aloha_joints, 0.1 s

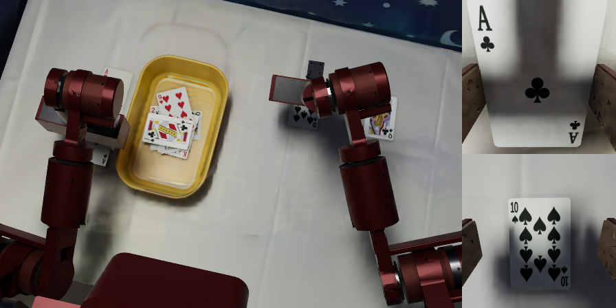R joints 157 -103 -112 -53 3 90 22, 533 -95 63, 35 2 -94, 6 -100 0, 65. L joints 46 109 85 80 -160 112 4, 370 270 22, -1 -1 -100, -2 -100 1, 55. Camera 129 -41 1208, 22 5 -97, 22 -98 0
[0.803, 1.894, 1.478, 1.394, -2.800, 1.949, 0.061, 0.75, 2.748, -1.805, -1.955, -0.922, 0.060, 1.576, 0.392, 0.87]

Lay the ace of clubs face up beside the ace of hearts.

[0.815, 1.929, 1.422, 1.375, -2.742, 1.895, 0.107, 0.92, 2.748, -1.805, -1.955, -0.922, 0.060, 1.576, 0.392, 0.86]
